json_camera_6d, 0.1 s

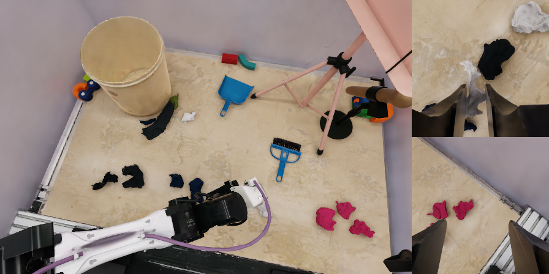R 439 276 450, 80 -25 55, 46 84 -29, 73. L 66 175 660, 56 -11 82, 45 87 -19, 21. Camera 755, 0 -33 -94
{"right": {"position": [0.439, 0.276, 0.450], "rotation": [0.389, -0.483, -0.784, 0.460, 0.840, -0.289], "gripper": 0.073}, "left": {"position": [0.066, 0.175, 0.660], "rotation": [0.698, -0.479, -0.532, 0.452, 0.871, -0.192], "gripper": 0.021}}

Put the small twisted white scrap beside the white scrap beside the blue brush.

{"right": {"position": [0.436, 0.275, 0.447], "rotation": [0.394, -0.501, -0.770, 0.483, 0.826, -0.290], "gripper": 0.073}, "left": {"position": [0.091, 0.193, 0.627], "rotation": [0.629, -0.455, -0.631, 0.409, 0.883, -0.230], "gripper": 0.018}}
